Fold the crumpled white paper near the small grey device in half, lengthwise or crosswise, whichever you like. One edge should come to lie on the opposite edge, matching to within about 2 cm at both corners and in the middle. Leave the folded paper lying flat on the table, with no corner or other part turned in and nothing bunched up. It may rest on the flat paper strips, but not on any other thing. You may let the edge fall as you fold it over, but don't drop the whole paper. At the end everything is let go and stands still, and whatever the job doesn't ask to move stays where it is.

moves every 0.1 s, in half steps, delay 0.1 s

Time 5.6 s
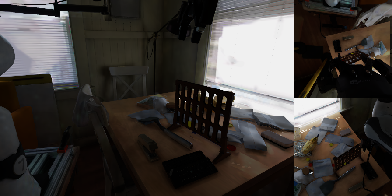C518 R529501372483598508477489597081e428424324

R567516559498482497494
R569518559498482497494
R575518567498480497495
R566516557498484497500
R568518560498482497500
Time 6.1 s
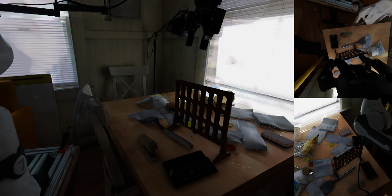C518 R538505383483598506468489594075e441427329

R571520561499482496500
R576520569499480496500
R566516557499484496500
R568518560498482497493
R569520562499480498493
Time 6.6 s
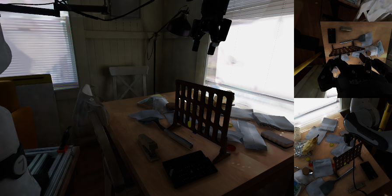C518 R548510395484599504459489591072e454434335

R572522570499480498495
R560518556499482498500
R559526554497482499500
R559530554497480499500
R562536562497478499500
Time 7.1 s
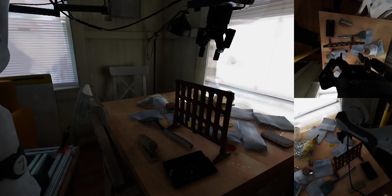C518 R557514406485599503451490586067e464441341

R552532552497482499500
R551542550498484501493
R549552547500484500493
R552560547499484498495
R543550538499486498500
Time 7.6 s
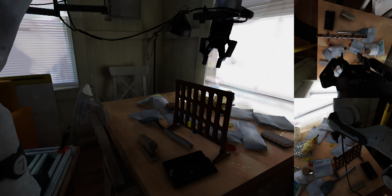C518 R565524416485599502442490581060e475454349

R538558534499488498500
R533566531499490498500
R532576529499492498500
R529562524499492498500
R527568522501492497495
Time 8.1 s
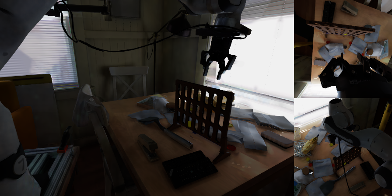C518 R569536421484599500439490579060e480464354

R526574521499492496495
R525584522501492494495
R521568517499494496500
R520572515499492496500
R520576515499492496500
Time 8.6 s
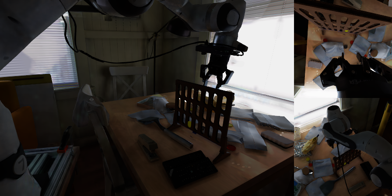C518 R570551425484599500437490577055e483472356

R521580517501492494500
R521570513501492494500
R520564511499494496500
R518554509498494494500
R520546511498494494500
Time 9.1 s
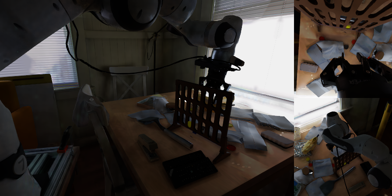C518 R571565427484599500435489575055e485478358

R518538509498494494500
R520532508499494496500
R521526505501494494500
R519522504500494493500
R518522502498496494500
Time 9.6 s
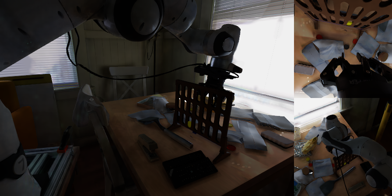C518 R572572429484599500434489574055e486483360

R516520501498496494500
R517520503499496496500
R516516501499496496500
R517510500498496494500
R516506501498496494500
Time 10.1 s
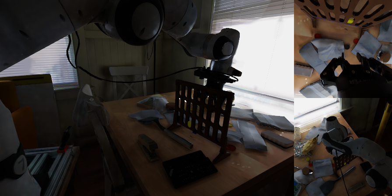C518 R572575429484599500434489574055e486485360

R516502501498496494500
R514500500498496494500
R516502499498496494500
R513502498
R509502499
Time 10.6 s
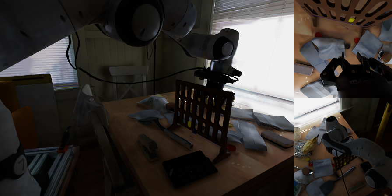C518 R573575429486599500433491573055e486486360

R504502499
hold
hold
hold
hold
R504528499500498500487
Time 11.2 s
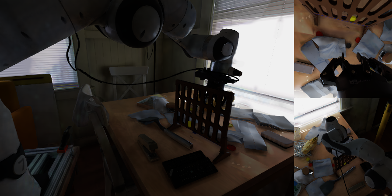C518 R574576429487599499432492573055e486487361

R508556502502496499487
R508554502502496499490
R509562503503496498490
R512558504503496498491
R512552504502496496491
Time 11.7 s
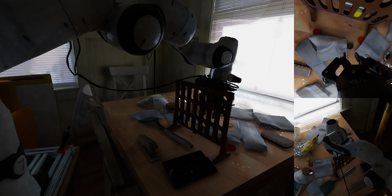C518 R575585429488599500430492571036e487492361

R509538503
R508532504
R507526503
R507522503502498499500
R507522503
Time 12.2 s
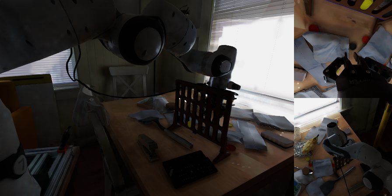C518 R576592429489599500429492570033e488497362

R504516502
R504516502
R502516503
R502518503
R501516502
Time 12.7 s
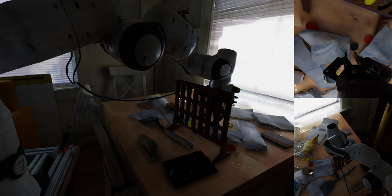C518 R577595429489599500428492569033e488500362

R501512502500500500467
R501508502500500500467
R500506500500500500470
R498504501500502500479
R499504498500502500488
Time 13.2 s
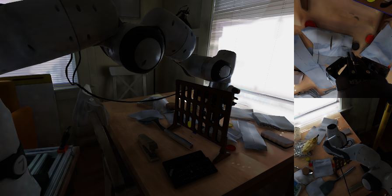C518 R577596430490599500428492569008e488501362

R499504498500502500492
R499502498500502500492
R499502498500502500492
hold
hold
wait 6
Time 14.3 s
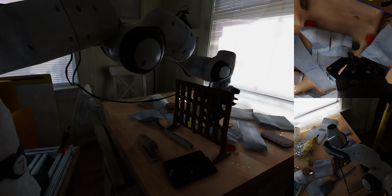C518 R577596430490600500428493569008e488501363

hold
hold
hold
hold
hold
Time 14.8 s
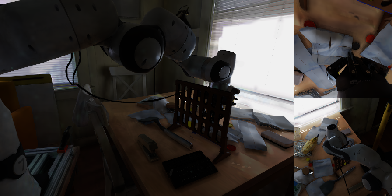C518 R577596430490600501429493570008e488501362

hold
hold
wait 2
R498478501501502502492
R499454503502506499492
R504432502503510498492
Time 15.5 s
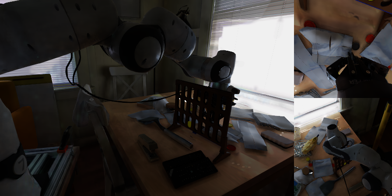C518 R577596430490600501429493570008e488500362

R512412504504514495492
R521402498505518494492
R525404495506522491492
R531412486506522491492
R534420479506524491492
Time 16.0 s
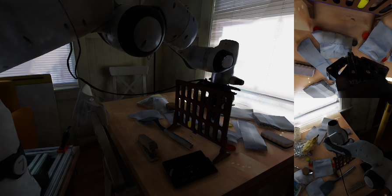C518 R581583428495600502437495578008e488490360

R538426474507522493492
R540430470507520493492
R543436468507518493492
R545440467508516494492
R544446465507514495492
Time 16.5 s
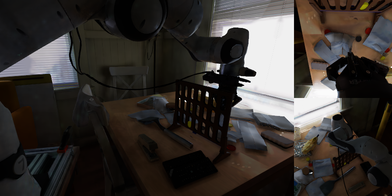C518 R589574419500600504448497585008e488483356

R546452464507512495492
R546462461505508497492
R548470460506504498492
R549480462506502498492
R549488462506498498492
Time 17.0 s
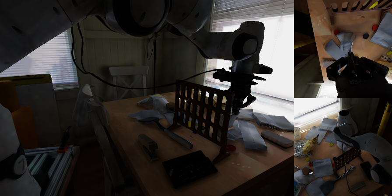C518 R596571409502600504453497588008e490482352

R538490481506496498492
R535502491507494500492
R532510497507492500492
R533512499506492498492
R528506502506492498492
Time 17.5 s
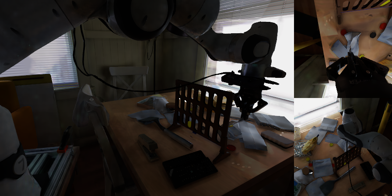C518 R600573401502600504455497589008e492484349

R526504509506492498492
R523502513506492498492
R521502517506492498492
R520502515506494498492
R520502515506494498492
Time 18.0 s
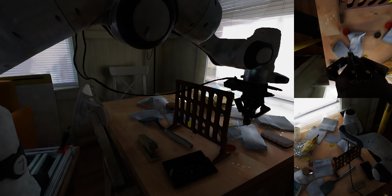C518 R602578399502600504455497589008e493488348

R519502514506494498492
R520502515506494498492
R520496515506492498492
R519490516506492498492
R517486518506492498492
